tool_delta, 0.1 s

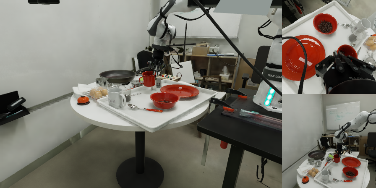R 92 277 1101, -16 85 -50, -98 -17 2, 9. Camera 408, 0 35 94, 100 0 0

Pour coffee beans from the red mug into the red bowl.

R548472508505473513491
